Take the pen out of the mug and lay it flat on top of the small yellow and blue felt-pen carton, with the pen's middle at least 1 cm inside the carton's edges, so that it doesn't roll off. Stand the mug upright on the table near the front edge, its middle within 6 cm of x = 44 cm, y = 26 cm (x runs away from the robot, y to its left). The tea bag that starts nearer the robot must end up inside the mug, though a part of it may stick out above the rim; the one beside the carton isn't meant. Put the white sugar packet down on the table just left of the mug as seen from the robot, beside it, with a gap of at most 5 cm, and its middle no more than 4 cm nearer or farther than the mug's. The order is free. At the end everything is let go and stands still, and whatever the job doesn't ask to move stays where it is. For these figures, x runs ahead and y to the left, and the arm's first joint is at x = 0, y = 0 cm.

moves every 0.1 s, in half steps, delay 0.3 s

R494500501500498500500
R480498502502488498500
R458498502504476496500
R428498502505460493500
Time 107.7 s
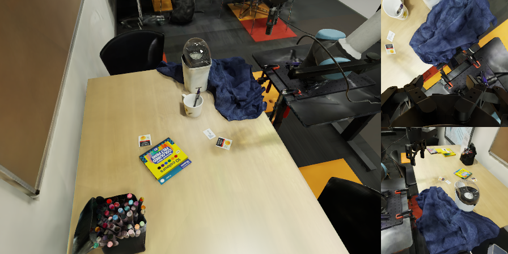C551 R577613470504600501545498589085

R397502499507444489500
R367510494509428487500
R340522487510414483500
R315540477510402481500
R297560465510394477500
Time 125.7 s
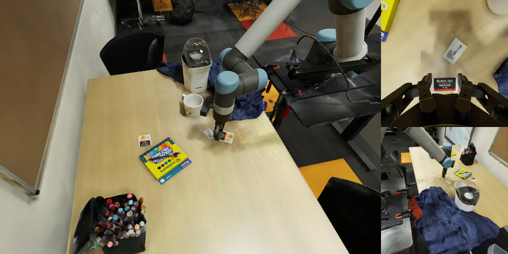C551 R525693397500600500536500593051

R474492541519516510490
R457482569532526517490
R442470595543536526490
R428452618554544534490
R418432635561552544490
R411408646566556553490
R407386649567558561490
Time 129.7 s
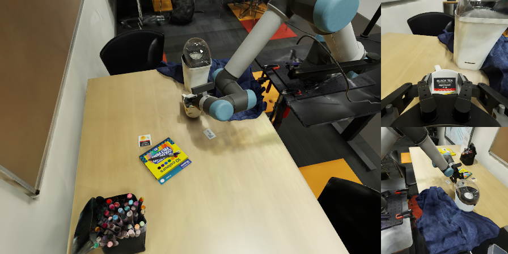C551 R496681445463550579591501542051

hold
hold
hold
hold
hold
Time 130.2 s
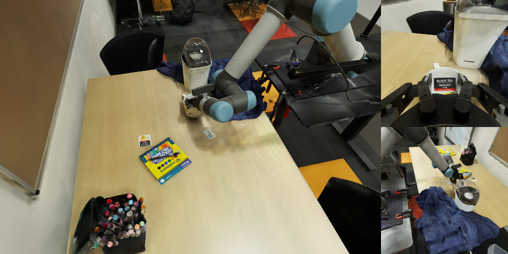C551 R496683445464550579591499542051

R500496500
R500496500
R500496500
R498496500
R498496500500500500514
R500496500500500500509
R500496500500500500509
R500498500500500500509
R500498500500500500508
hold
R500492500500500500490
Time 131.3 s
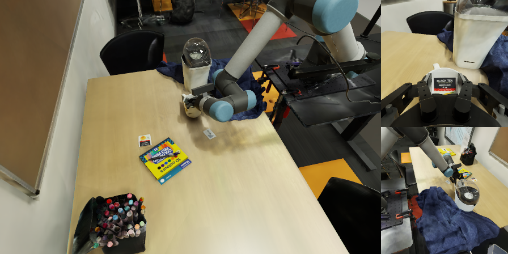C551 R496682445464550579591500542056

R500484500500500500490
R510482499485498496470
R522482498475496491470
R522486498473496491478
R528488497469494489480
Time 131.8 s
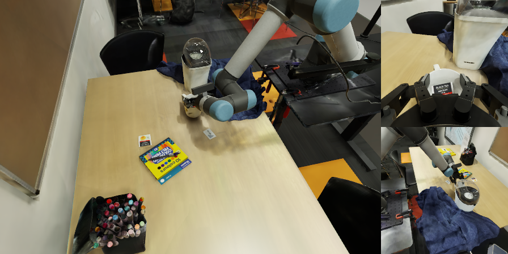C551 R496681445464550579591500542056

R530490497467494489492
R530492495467494489500
R530492495467494489500
R528492495467494489500
R528492495469494489500
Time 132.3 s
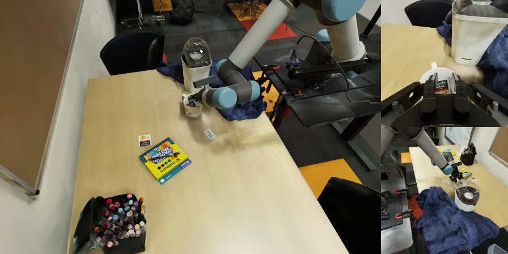C551 R499679445465562570590501544030

R524492497473494491500
R522492498475494491500
R520494498477494492500
R520494496479496492500
R518496496479496494500
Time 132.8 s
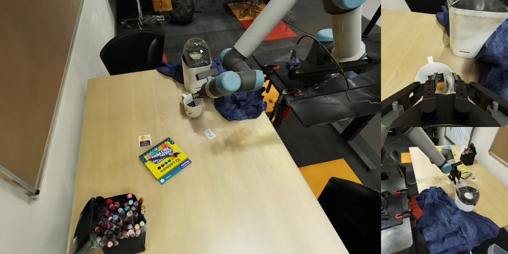C551 R504678444467576557588504546030

R516496496481496494500
R516496498483496494500
R512498499487498495500
R512498499487498495500
R510498499490498497500
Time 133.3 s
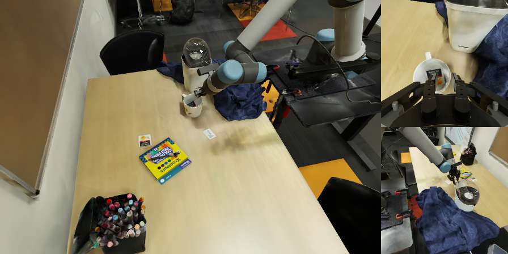C551 R506677444469582548588506548030

R510498499490498497500
R510500499490498497500
R508500499492498497500
R508500499492498497500
R508498499492498497500
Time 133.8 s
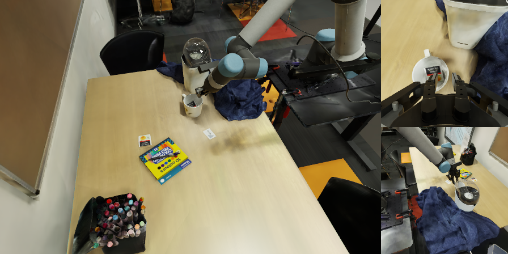C551 R508676443470585542587507548030

R508498499492498497500
R510498499492498497500
R510500499491498495500
R510500499491498495500
R510500499489498495500
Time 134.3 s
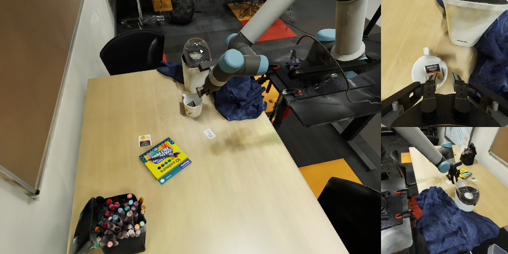C551 R509676443471588538587508549030

R508500499492498497500
R506502499
R504502500
hold
hold
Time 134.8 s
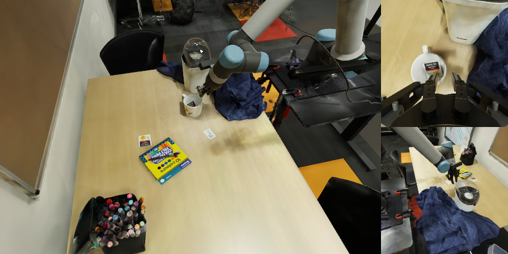C551 R510675443472590533587509549030

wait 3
R496510504
R493522507
R489532511
R487542513
R487542513
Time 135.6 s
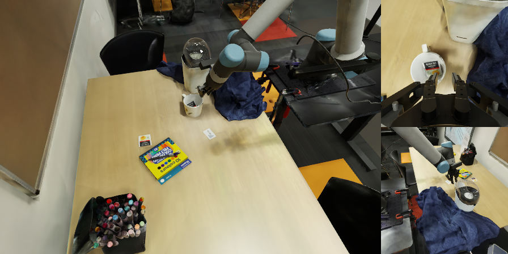C551 R510675443472590532586509549030

R487544513
R489544513
R489544511
R489542511
R489540511
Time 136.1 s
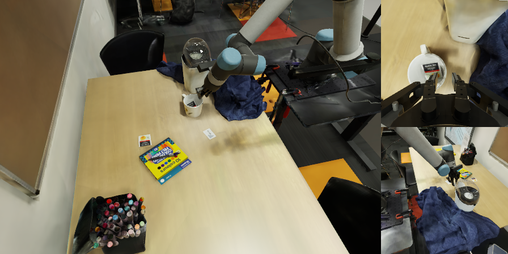C551 R508680445472590532586509549030

R489536511
R493528507
R494520505
R496512502
R496508500502500500470
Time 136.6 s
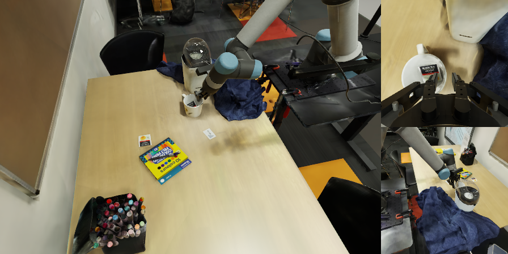C551 R507686447472590532586509549030

R496504500502500500470
R498502500502500500470
hold
R500500500500500500482
R500498498500500500493
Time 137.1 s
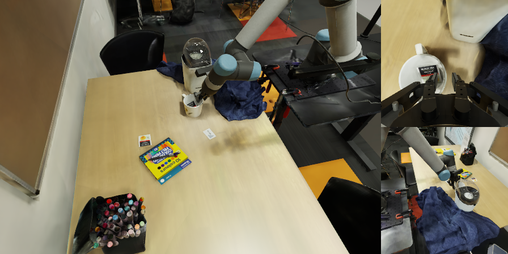C551 R506688447472590533586509549024

R502488498500500500493
R502476498500500500493
R502464498
R500454498
R500450498
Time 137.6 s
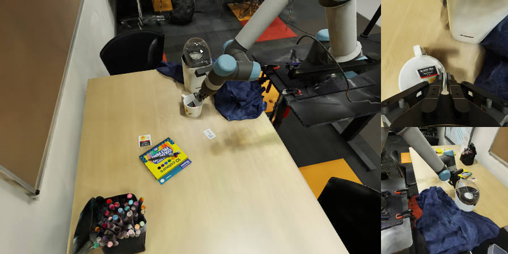C551 R506688447472590533586509549007

R498458498
R498468500
R498478500
R498484498
R498488498
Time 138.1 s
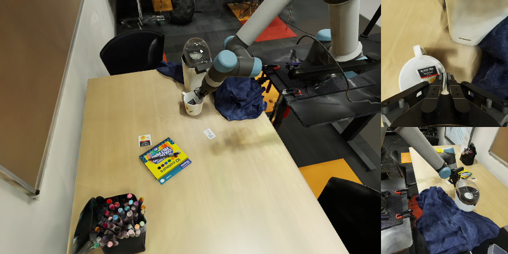C551 R507683447473590533587508550007

R498488498
R498490498
R498492500
R500496500
hold
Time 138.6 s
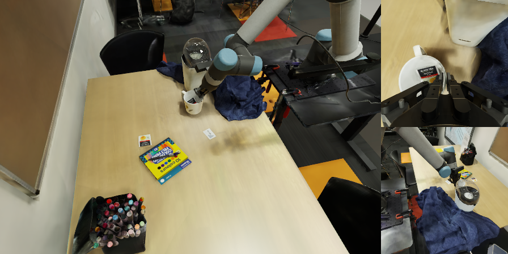C551 R506681447472590533587508549007

hold
hold
hold
hold
hold
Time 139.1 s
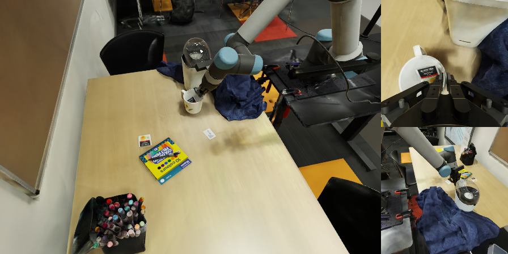C551 R506680447472590533586509549007

hold
R515506486500494498493
R551510450498478498493
R606516400498454498493
R670520355498428498493
R729522327498406498493
R694516361500422500493
R721514366500414500493
R729510383500414502493
R682506414500432502493
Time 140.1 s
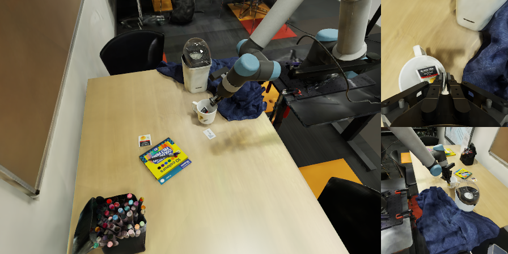C551 R528683429464591522567509573007

R677502429500436502493
R640500451500450502493
R599498467500464502493
R562498479500476502493
R533498488500486502493
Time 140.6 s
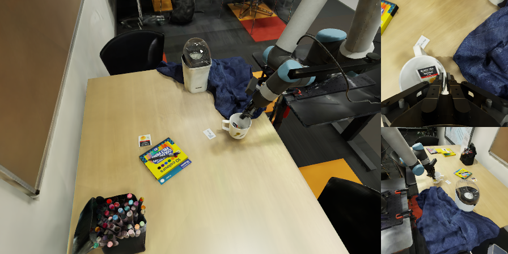C551 R554685415459591509538509592007

R515498494500494500493
R508498497
hold
hold
hold
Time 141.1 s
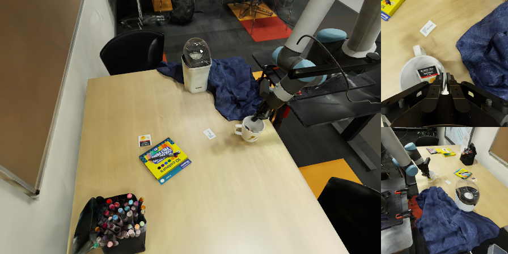C551 R564685412457590504527509596007

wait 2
R498512500
R498524500
R498526500
R498522500
R498516500
R498510500500500500521
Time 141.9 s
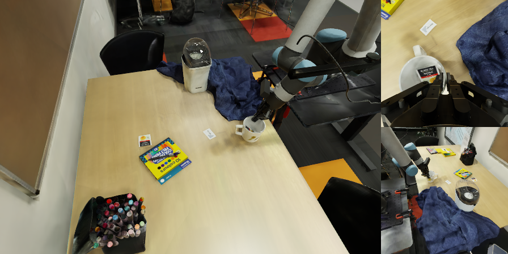C551 R565686412457590503526509596007

R500506500500500500521
R500502500500500500521
R500500500500500500521
R500488502500500500519
R500476502500500500506
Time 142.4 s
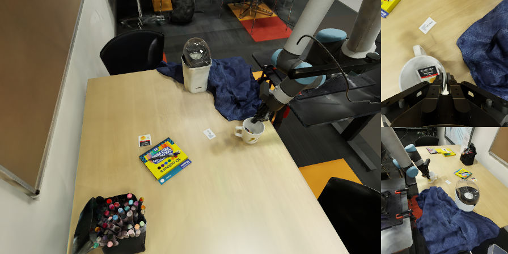C551 R564688412457590503526509596011

R500464502500500500506
R500460502500500500506
R500456500500500500512
R498454500500500500511
R498450500500500500511
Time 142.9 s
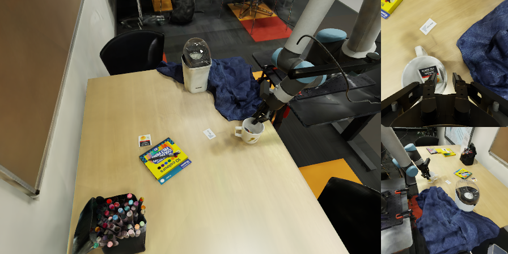C551 R564686412457590503526509596033

R498448500500500500511
R498446500
R498450500
R498450500
R498448500
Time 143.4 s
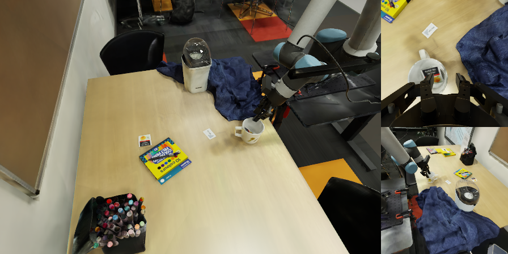C551 R565679412457590503526509596044

R498448500
R498446500
R498446500
R498448500
R498460500
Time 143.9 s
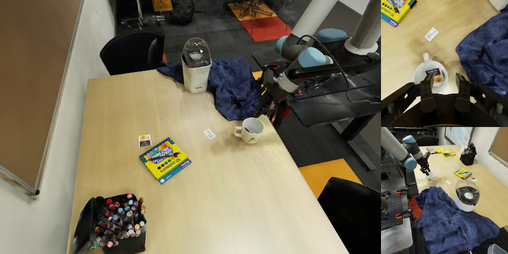C551 R565672412457590503526509596044

R498472500
R498482500
R498488500
R498492500
hold
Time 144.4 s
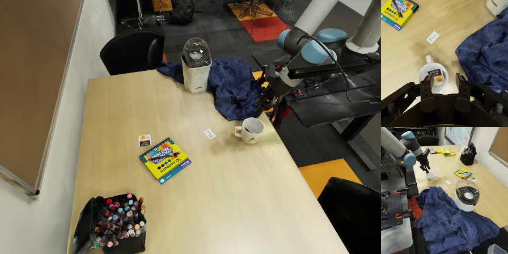C551 R565666412457590503526509596044

hold
hold
hold
hold
hold
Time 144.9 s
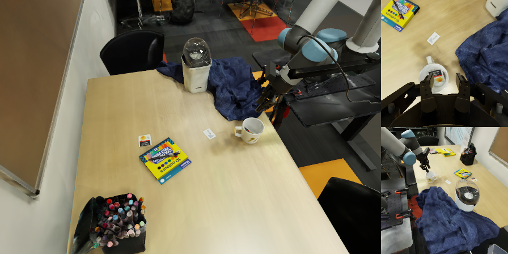C551 R564665412457590503526509596044

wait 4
R490508497500504498500
R459522488497516492500
R413544477495534487500
R362572468492554477500
R321604467489572471500
R294636472488584467500
R335614481491568473500
R336628491493572473500
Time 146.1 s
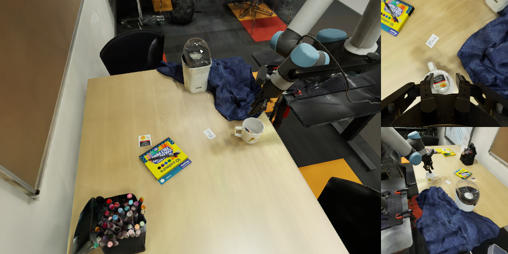C551 R555670410463593506538509592044

R347634500493570475500
R358634507495568476500
R386616508496558480500
R422582508499540486500
R454550505499524492500
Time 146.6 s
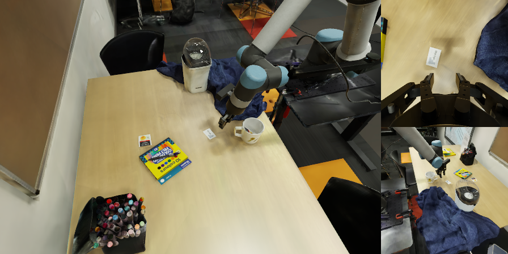C551 R527691407482598513573504568044

R476526503500512496500
R488512501500506498500
R494504501
hold
hold
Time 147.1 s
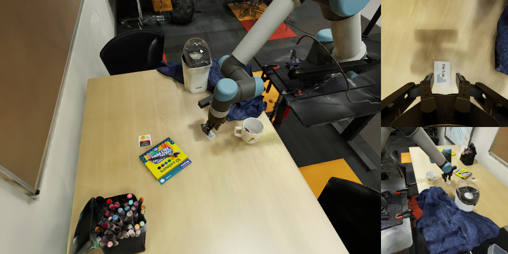C551 R517701408490598514584500555044

hold
hold
hold
hold
R496506498500502500500
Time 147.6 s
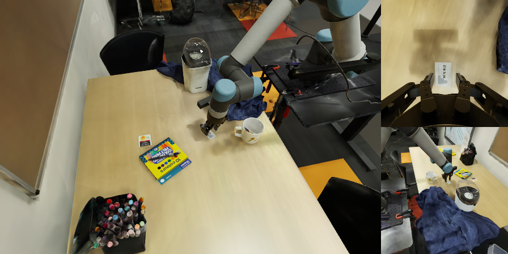C551 R517701408491599514584500554044

R492512497500504500500
R491512495
R494518497
R496520498
R498520498
R498514498
R498510498
R500506498500500500495
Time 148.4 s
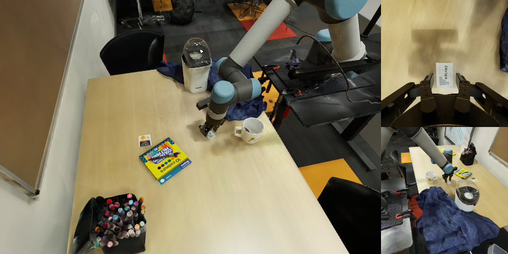C551 R516703407491599515585500553044

R500502498500500500495
R500500500500500500492
R500500500500500500492
R500500500500500500493
R500498500500500500494
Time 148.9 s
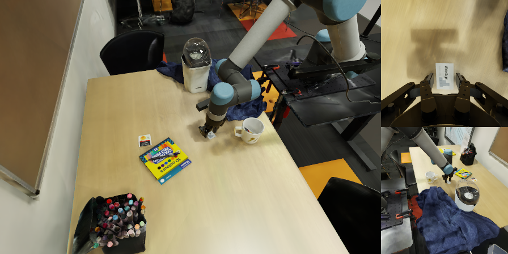C551 R516704407491599515585500553043

R500498500500500500490
R500498500500500500491
R500486500500500500465
R500474500500500500466
R500462500500500500467
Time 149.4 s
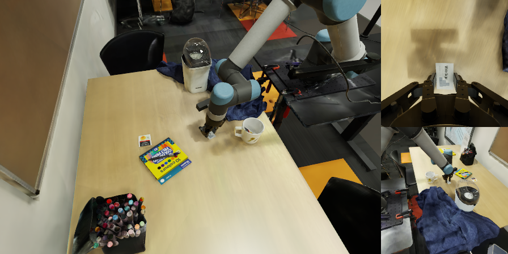C551 R516704407491599515585500553034

R500454498500500502467
R498462498500500502467
R498472498
R498482498
R500488498
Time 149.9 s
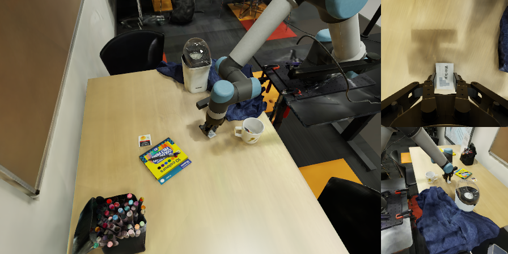C551 R516701407491599515585499553033

R500490498
R500492498
R500496498
hold
hold
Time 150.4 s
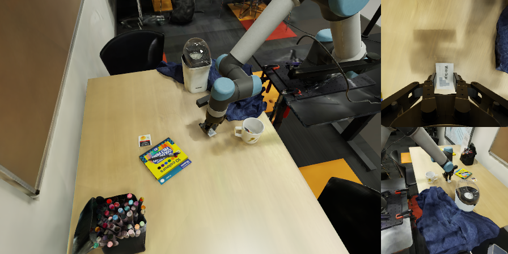C551 R516699407491598515585500552033

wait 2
R507500491500502500490
R522498465500508498490
R549492430498514498490
R579486391498522498490
R610480358498530498490
R634474337500536500490
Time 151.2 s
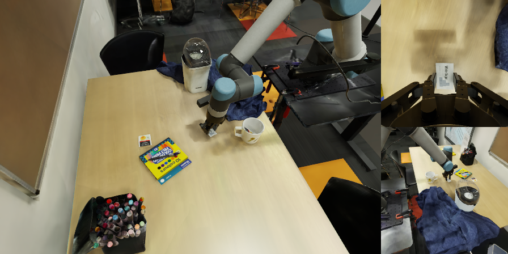C551 R517698406491598515586500552033

R649472331500538500490
R652472341500538500490
R640474364500534500490
R612478398500526500490
R577486433500516500490
